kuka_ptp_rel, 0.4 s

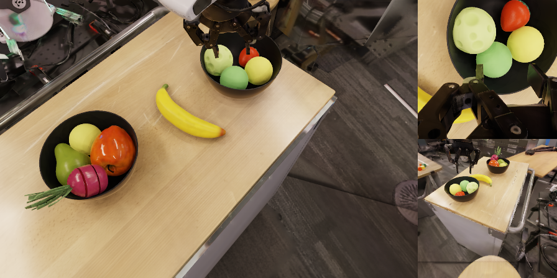R joints 12 17 -3 -104 14 128 51, 643 146 116, 7 19 -98, 76 63 18, 55. Camera 879 -195 553, -30 35 -89, 76 65 0

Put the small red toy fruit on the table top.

PTP_REL {A1 8.21, A2 2.37, A3 -1.99, A4 4.76, A5 -8.92, A6 -3.87, A7 27.53}
